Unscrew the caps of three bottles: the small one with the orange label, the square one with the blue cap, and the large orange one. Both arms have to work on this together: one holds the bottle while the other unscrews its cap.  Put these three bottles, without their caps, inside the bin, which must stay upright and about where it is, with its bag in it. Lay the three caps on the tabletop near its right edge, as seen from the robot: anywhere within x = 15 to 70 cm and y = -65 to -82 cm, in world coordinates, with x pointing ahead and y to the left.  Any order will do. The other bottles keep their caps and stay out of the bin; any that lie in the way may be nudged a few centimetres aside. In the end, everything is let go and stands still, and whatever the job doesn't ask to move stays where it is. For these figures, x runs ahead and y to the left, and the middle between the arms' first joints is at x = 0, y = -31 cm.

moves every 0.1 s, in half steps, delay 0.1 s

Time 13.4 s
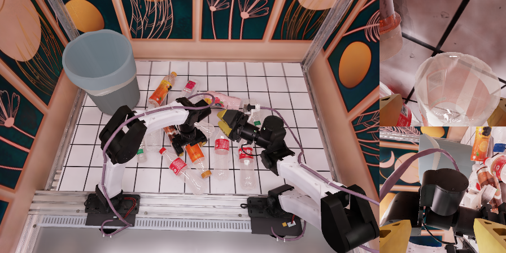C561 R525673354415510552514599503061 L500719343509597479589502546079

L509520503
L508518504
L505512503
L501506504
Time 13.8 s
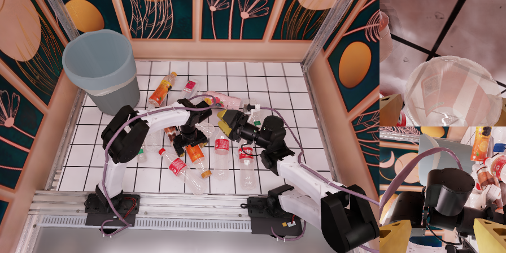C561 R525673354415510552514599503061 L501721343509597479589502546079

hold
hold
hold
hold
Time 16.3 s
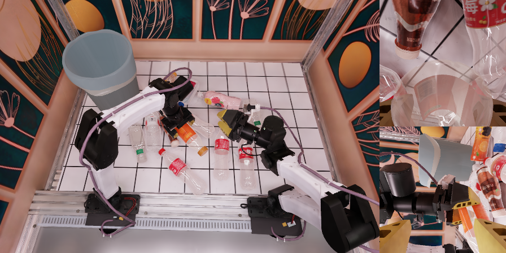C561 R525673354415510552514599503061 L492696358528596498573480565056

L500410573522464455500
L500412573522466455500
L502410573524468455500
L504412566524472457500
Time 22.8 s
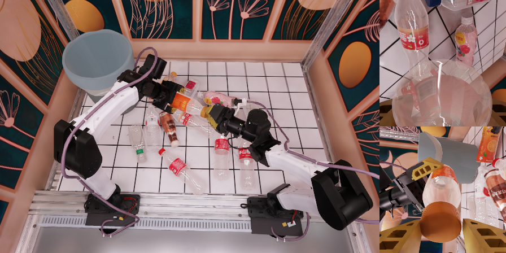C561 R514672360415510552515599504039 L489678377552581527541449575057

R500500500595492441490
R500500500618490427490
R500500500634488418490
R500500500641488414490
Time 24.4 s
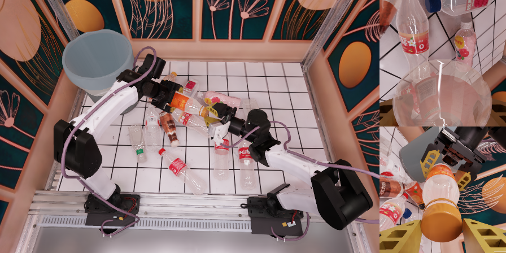C561 R513671360416509554515409538038 L488678378551581528540449576057

R501500497510498493490 L506500494
R501500497507498496490 L506500494
L506500494
L505500494
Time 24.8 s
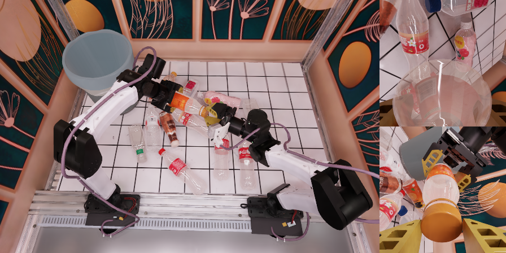C561 R513671360416509554511406532038 L488678378551581528540449576057

L505500494
L505500494
L505500494
L505500494
L505500494
L505500494
L505500494
L505500494
L505500494
L503500495
L503500497
R505510484493494498508 L503500497
R509520470488488495500 L503500497
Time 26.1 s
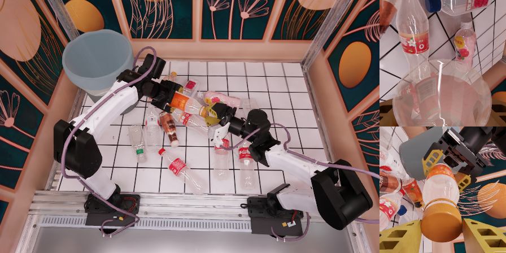C561 R513671359416509554510406531038 L488678378551581528540449576057

R525520467488494495500 L503500497
R539524471488500495500
R551532490482516497500 L464488513506492511500
R561544512474530496500 L429476528513484521500
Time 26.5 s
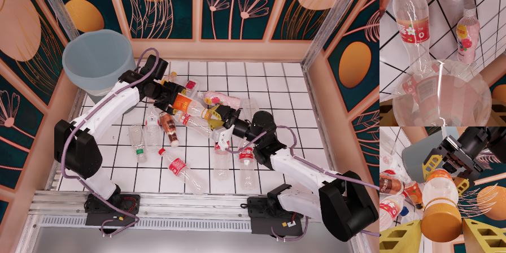C561 R517669355415508552510406532039 L491678375555580523542449575057

R558552519466536498500 L403460539520478529500
R557562516460536498500 L388438552531476532500
R547564510461528497500 L395438552532476530500
R549564510460528500500 L394426550536476528500
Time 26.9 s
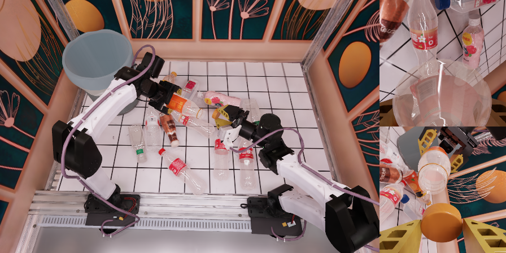C561 R525670357422511562516409537039 L483676376547585525545453576057

R551564509458530501500 L394414548540478527500
R545562505460526500500 L406418546539480523500
R547560502461528502500 L400412548541478525500
R549562503459530502500 L398410549542478527500
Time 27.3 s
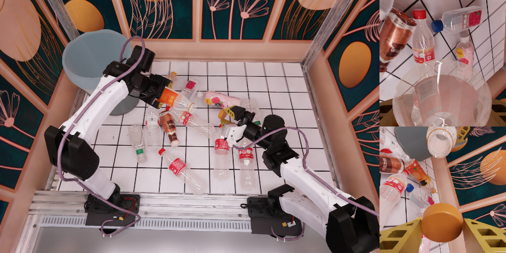C561 R529672358428516567522413544039 L476670378541585533546450573057

R545560503463526501500 L406418546537478524500
R549562501461528502500 L399410546539478525500
R551564501459528502500 L392406544541476525500
R544558499463526501500 L401412539539478523500
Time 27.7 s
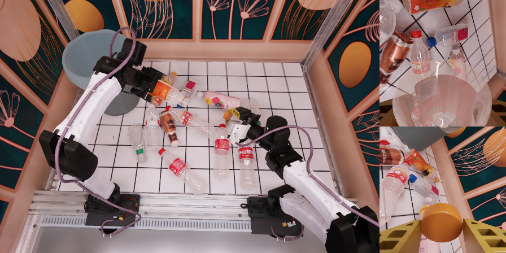C561 R535674358435522573530420551039 L468663383534584543547445569057

R546558498463526501500 L398404542541476525500
R546556498463528503500 L399398544543476524500
R546550500467526502500 L402402543543476522500
R546546498467528502500 L394400544543474524500
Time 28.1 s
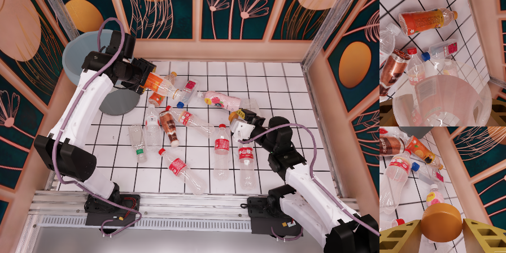C561 R540678358442529576536426556039 L462656386529581551548441565057

R547544498466528504500 L392396542544474526500
R543540497468526504500 L399396540543474524500
R546534498468528506500 L395394539543474524500
R547530498468530506500 L391396539542474527500
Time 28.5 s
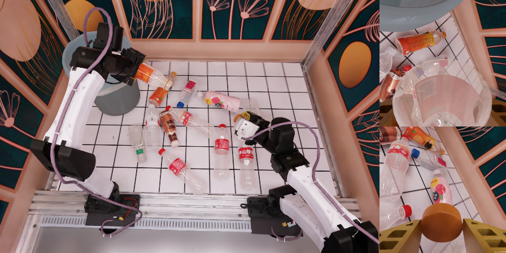C561 R546682358449537578544433560039 L454647391523576561548437560057

R542522499474526504500 L396402535539474525500
R546520498472528505500 L392402536540472527500
R549524497470530505500 L390404537538472528500
R541520498474526504500 L401416533533474525500
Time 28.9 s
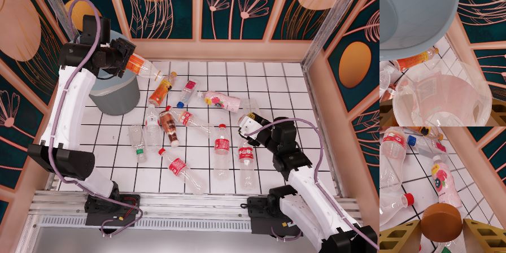C561 R552685358458545579554442562039 L445637394516569571551433554057

R542522495472526505500 L398416536534474527500
R544524493470528505500 L395426539530476528500
R554526491466534506500 L385426547529474531500
R555530489464536507500 L377424549530474535500
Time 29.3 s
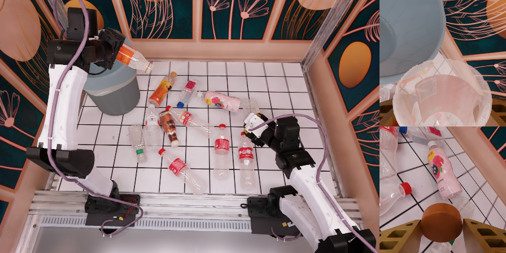C561 R556686358464550579561449560039 L439630397511563577553431549057

R555534487463536508500 L378430547527476538500
R555536487461536508500 L378436545523478539500
R554536485461536508500 L376446545519480540500
R554536485461536508500 L376458545515480541500
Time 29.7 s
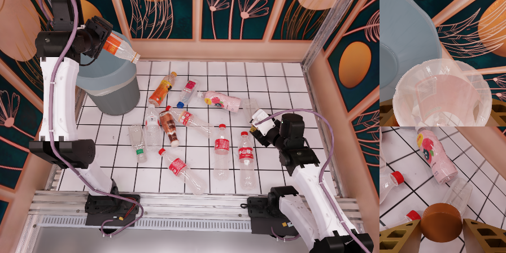C561 R565687358475559577574460554039 L426623405502557582561434545057

R555538481458536507500 L383476541509482541500
R555538481458536507500 L389486539507484542500
R554536479458536507500 L396500537502486539500
R552538478460536506500 L400506536500488540500
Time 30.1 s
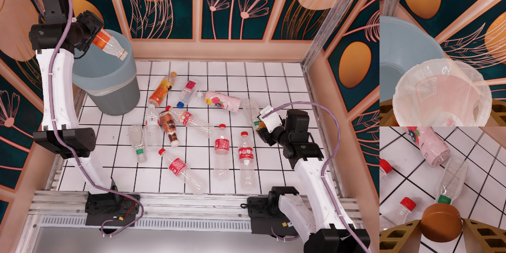C561 R571689357483567572582469548039 L418625411497558581569442544057

R551538476460538506500 L409516537497490537500
R550538474458538507500 L415526535495490537500
R550536474460538506500 L423534535494492533500
R550536474460536506500 L427540535494492533500
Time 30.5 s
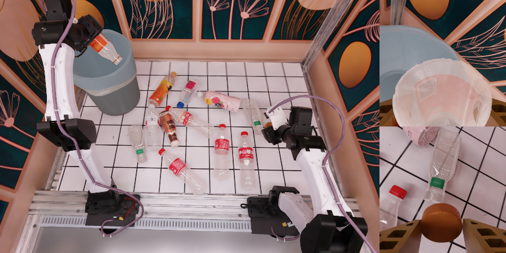C561 R579693356492578562591480536039 L413634417494564576578455544057

R549540470460536506500 L429546535493492532500
R549540470458536507500 L432554538493492530500
R547540469458536507500 L433560542492492528500
R545540469458536507500 L437562545494492527500
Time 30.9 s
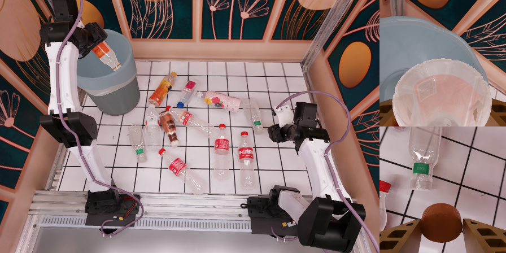C561 R585697356498585552596487525039 L413644420495570571583463542057

R540544468460536506500 L438562544496492526500
R540546467458536505500 L442562543498492526500
R538548467458536505500 L444560543500492525500
R538548467459536504500 L446562542499492523500
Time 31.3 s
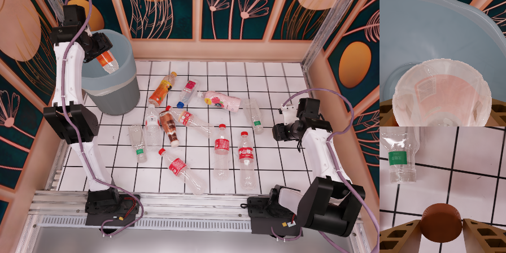C561 R591701355502592540599493511039 L412658422496578563586471541057

R539550469460536506500 L448566541499492523500
R537550470462536506500 L452568540501492523500
R535552470460538506500 L456572539500494521500
R530554470460536506500 L456572539500494521500
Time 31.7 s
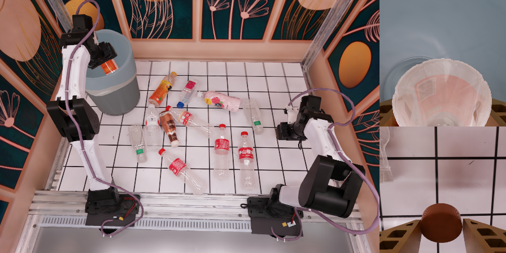C561 R597707355504596528600497496039 L413671424497583556589476540057

R528558468460536506500 L456572539503494522500
R525558465460536506500 L456572535502494520500
R516544466466528504500 L456546533507492521500
R515538466470524505500 L456538533508492520500
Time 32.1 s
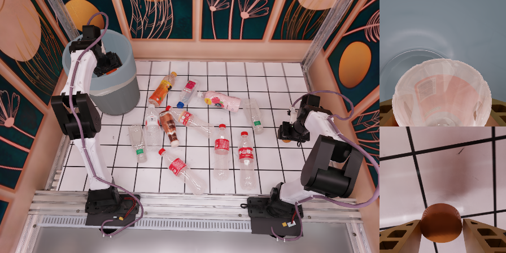C561 R601715355504599515598499481039 L414685425498587549590480538057

R511534469472522505500 L455534531508492520500
R511536467470522505500 L455536529508492520500
R506532467472516505500 L452528528508490518500
R504526467476514503500 L450524522506490519500
